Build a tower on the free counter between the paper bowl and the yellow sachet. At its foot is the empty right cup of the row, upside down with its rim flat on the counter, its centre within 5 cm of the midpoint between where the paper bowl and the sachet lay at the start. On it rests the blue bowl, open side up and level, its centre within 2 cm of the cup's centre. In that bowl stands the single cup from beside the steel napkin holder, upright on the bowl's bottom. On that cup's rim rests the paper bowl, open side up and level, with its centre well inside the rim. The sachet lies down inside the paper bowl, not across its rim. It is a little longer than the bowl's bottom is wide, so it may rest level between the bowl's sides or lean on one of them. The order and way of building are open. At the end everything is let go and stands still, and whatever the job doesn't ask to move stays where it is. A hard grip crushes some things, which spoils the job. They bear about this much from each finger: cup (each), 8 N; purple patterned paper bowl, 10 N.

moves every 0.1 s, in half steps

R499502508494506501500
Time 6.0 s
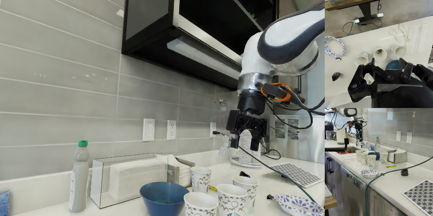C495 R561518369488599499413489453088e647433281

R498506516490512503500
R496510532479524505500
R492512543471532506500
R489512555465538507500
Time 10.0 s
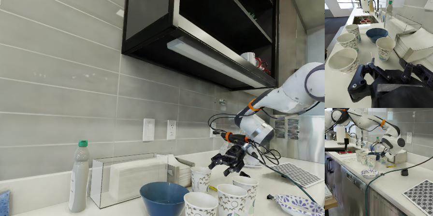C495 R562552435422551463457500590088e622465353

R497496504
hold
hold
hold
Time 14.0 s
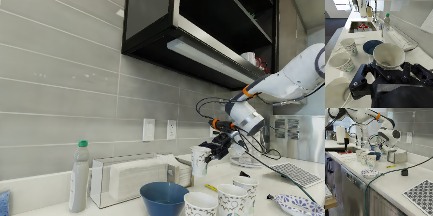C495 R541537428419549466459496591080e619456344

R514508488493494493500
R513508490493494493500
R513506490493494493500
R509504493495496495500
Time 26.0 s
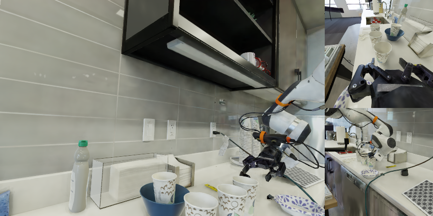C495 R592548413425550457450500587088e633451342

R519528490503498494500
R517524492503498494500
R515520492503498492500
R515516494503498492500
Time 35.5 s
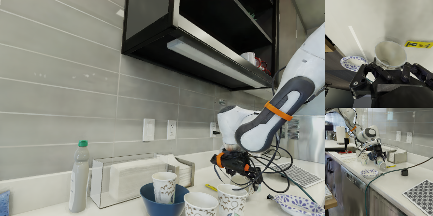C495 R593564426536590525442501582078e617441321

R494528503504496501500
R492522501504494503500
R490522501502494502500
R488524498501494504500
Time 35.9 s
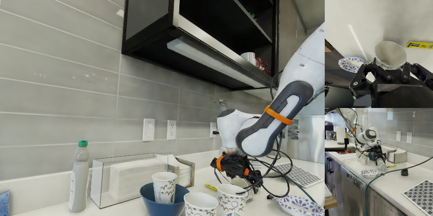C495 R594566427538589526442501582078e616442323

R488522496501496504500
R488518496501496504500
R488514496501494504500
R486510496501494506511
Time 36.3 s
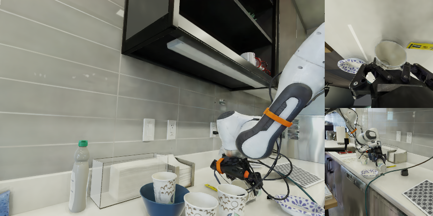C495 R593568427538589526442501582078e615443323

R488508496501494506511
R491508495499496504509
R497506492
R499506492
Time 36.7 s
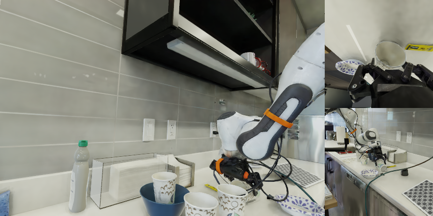C495 R592569427536589527441499581089e615443323

R501502494
R501500496
hold
hold
hold
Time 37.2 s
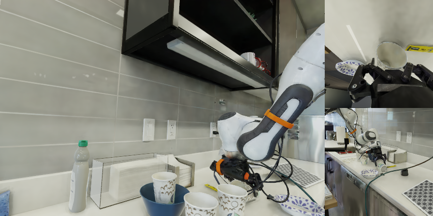C495 R592569427535590527441499581089e615443323

hold
hold
hold
hold
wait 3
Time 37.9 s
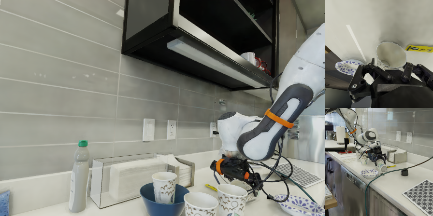C495 R592569427535590527440499580089e616443323

hold
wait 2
R504494499495500507500
R506486501490502515500
R509474505482502528500
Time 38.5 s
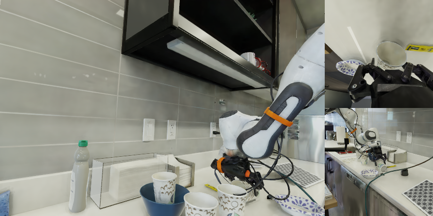C495 R593568426532592524441500581089e617442323

R513464510477502535500
R512456514474502543500
R510452517474502545500
R508452515472502545500
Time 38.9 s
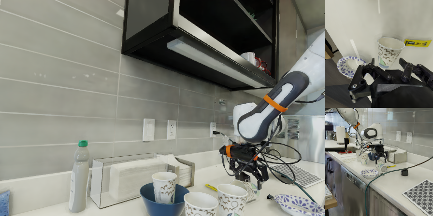C495 R596562428511599511443497582089e623440322

R504456513470502544500
R501464510468502544500
R496472512468502546500
R494484511468502546500
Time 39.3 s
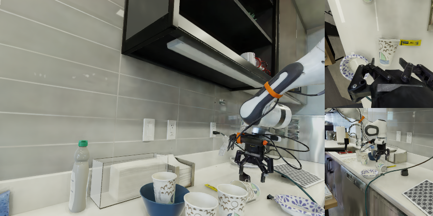C495 R598556428487599497445495583089e627440323

R494496515466502546500
R493506519466500544500
R493512523464500544500
R493516525464502544500
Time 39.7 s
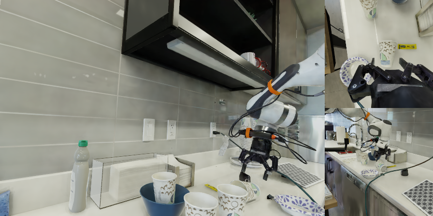C495 R599554427464591482447495584089e630443330

R492516527464502546500
R494514527466502546500
R494512527466502546500
R497512526464500546500
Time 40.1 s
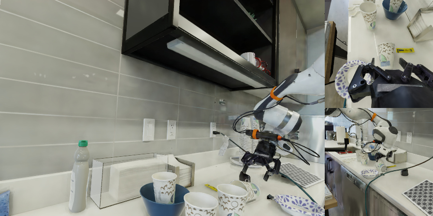C495 R600554428443577470449496586089e633450340

R497512526463500548500
R499512526464500546500
R501514526466500542500
R501514524471500534500
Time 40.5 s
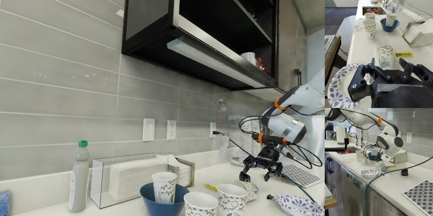C495 R601553429427556461451497587089e639459350

R499512522476500529500
R496510518481498518500
R494508513487498510500
R492506511490498503500
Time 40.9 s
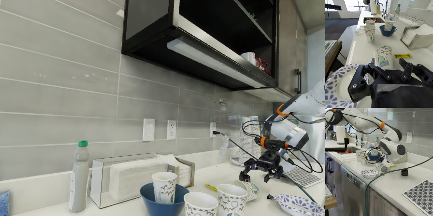C495 R601554431422547458451497587089e642466356

R493506509492498501500
R495506507492498501500
R497508506490498501500
R499510506490500499500
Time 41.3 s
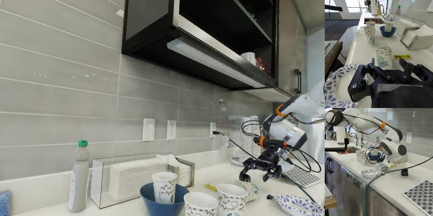C495 R600554431422545457450498587089e642467357

R499510506492500499500
R501506504
hold
R502496500
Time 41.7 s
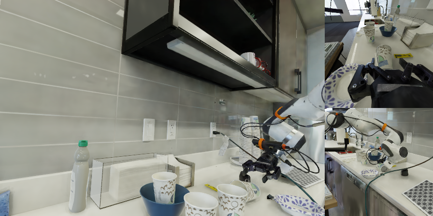C495 R600555432422544455450501587089e642470358

R500494498
R500496498
R499498496
R499498496
R501498496
R501498496
R501498496
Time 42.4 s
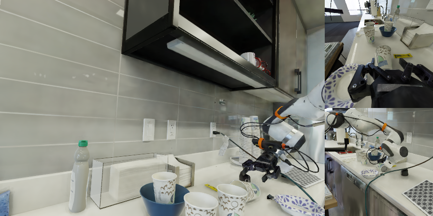C495 R600555432422544455450501587089e642470358

R501520496502500498479
R499542496502500498479
R497564496502498498481
R496580497502498498491
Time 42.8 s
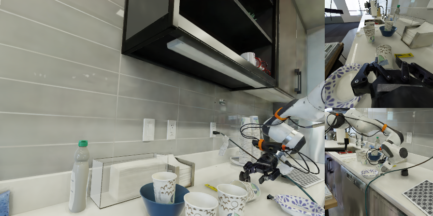C495 R600557432422544455450502587068e642471359

R496574499
R488562496
R482546496506500499500
R477530493506500497500
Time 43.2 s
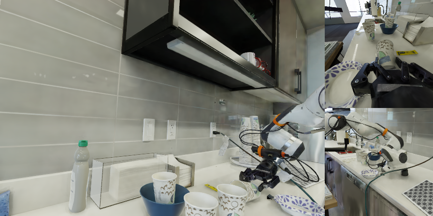C495 R599564430422543454450502587067e642474361

R473522490506500497500
R479518493506500497500
R481516491506500499500
R483512492508502499500
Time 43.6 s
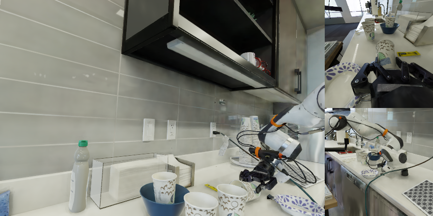C495 R596565429423543453449503586067e641474361

R485512492508502499500
R489514492508502499500
R491518495506502499500
R492522497506502499500
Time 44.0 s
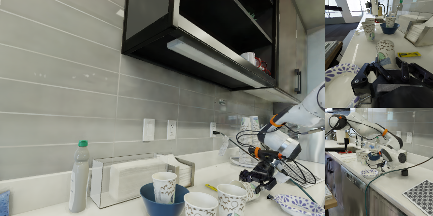C495 R595566429423543453449502586067e640473360

R492524497506502499500
R492524497506502499500
R492524497506502499500
R492524497506502499500
R492524497506502499500
R492522497506504497500
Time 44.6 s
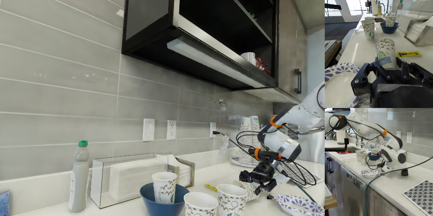C495 R594567428423543454449501586068e640473360

R494516497
R496510499
R496508499
R498508500
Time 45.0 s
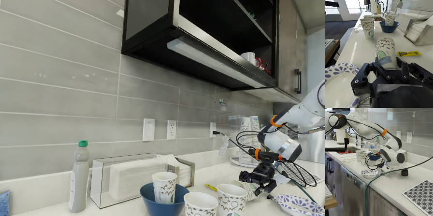C495 R594568428422545455450500587068e640471359

R498508500
R498508500
R500508500
R500508500
R500508500
R500508500
R500506500
R500506500
R500506500
R500506500
R500488500
R500468500
R500440500
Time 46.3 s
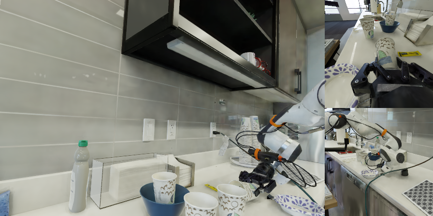C495 R593567428423545456450500587068e639470359

R502414500
R506402503
R508402499
R511422495
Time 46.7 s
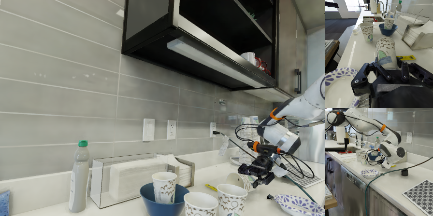C495 R592559429423547457451498587068e639467356

R511444491494498501500
R512462489492498503500
R512472489492498503500
R511472491492498503500
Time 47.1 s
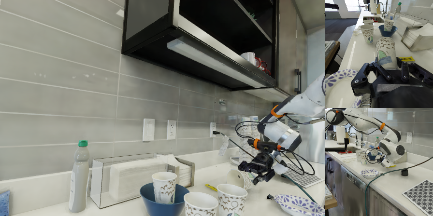C495 R593557429423547457451498587068e639465355

R511472493492498501500
R510472497494498501500
R508476503
R505484505
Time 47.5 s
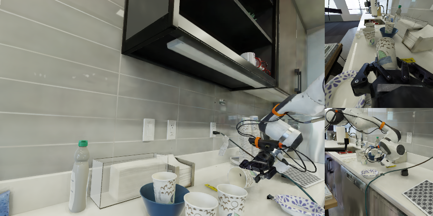C495 R594553428423545455450500587068e639464355

R503494504
hold
R500506502
R500506500
R500506500
R500506500
R500506500
R500506500
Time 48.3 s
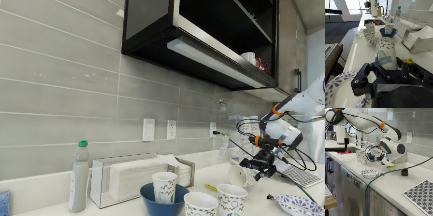C495 R594553428423545455450500587068e640465355

R500506502
R502504502
hold
hold
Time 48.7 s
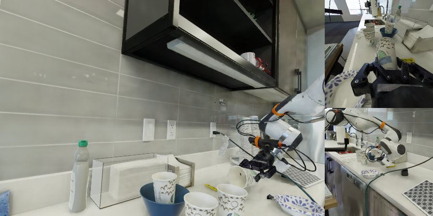C495 R594553428423545455450501586068e640465355

hold
hold
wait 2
R500500498507498495500
R500500498512498487500
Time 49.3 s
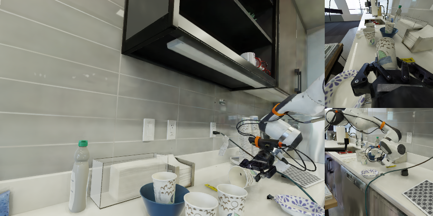C495 R594553428423546455449501586068e639465355

R500500498521494479500
R498498500530494470500
R497496496539492463500
R497494490542492459500
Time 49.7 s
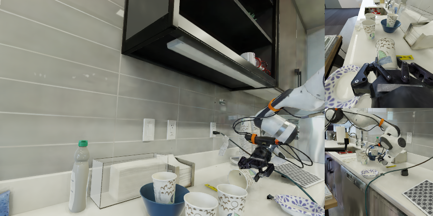C495 R594554431433561458445498584068e637461352

R501494480544492459500
R505494476544492459500
R510496473542492461500
R512498471542492461500
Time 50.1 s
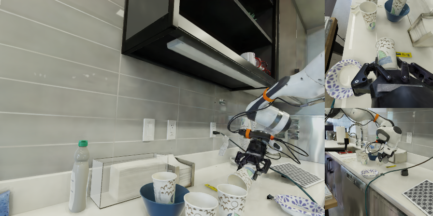C495 R594554431450581469439493579068e631452342

R512498471542492461500
R512498471542492461500
R510496469542492461500
R512496469542492461500
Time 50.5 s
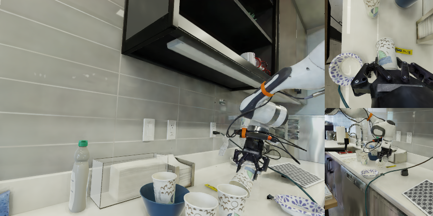C495 R595554431470594484433491574068e628445332

R512496469541492463500
R512496469539492463500
R512496469539492465500
R512494471539492465500
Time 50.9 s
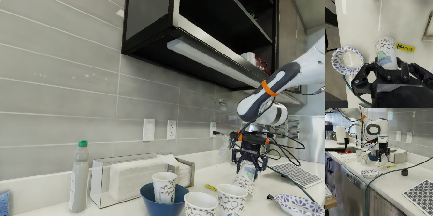C495 R595554431492600501427493568068e627440324

R512494471541490465500
R512494471541490467500
R510496471541490467500
R508496471538490469500
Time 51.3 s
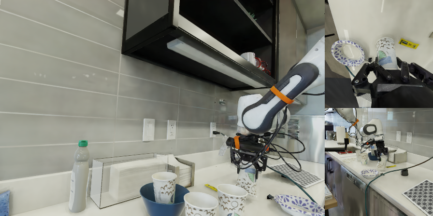C495 R597553432513597522423496563068e627438318

R506496471536488469500
R504496470536488471500
R502500472532488474500
R500504472529488478500
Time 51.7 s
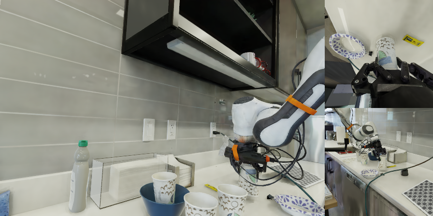C495 R598553431529587540419500559068e627437315

R499514474518490488500
R499520474509494495500
R501524476
R499526480502496502500
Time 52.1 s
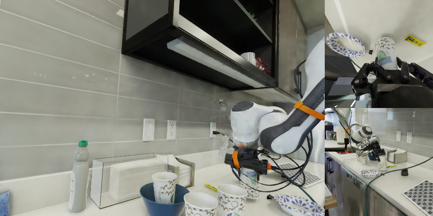C495 R598554431533582546418500558068e626437315

R499524480
R497528479
R495530479497496504500
R494528481497496504500
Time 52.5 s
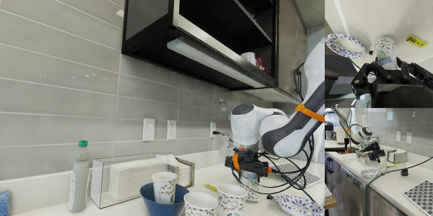C495 R598556431534581547419500558068e626437316

R494524481497496504500
R492520481497494504500
R492514483497494506520
R492512483497494506520
